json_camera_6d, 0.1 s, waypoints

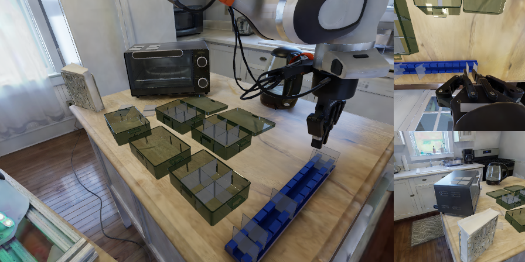R 288 22 481, 9 86 50, 76 -38 52, 22. Camera 384, -4 -84 -54
{"arm": {"position": [0.288, 0.022, 0.481], "rotation": [-0.639, -0.333, 0.693, 0.764, -0.381, 0.521], "gripper": 0.022}}

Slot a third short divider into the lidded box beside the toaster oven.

{"arm": {"position": [0.299, 0.026, 0.474], "rotation": [-0.660, -0.339, 0.671, 0.748, -0.384, 0.542], "gripper": 0.022}}
